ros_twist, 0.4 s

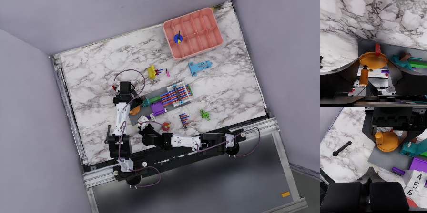R 227 178 67, 69 53 -49, 50 -84 -20, 0. L 343 185 30, 2 0 -100, 30 -95 1, 82. Camera 228 49 1462, 5 -1 -100, -29 -96 0

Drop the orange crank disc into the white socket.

right_twist: {linear: {x: 0.000, y: 0.000, z: 0.000}, angular: {x: 0.00, y: 0.00, z: 0.00}}
right_gripper: {position: 0.000}
left_twist: {linear: {x: 0.000, y: -0.003, z: 0.000}, angular: {x: -0.01, y: -0.01, z: -0.74}}
left_gripper: {position: 0.041}
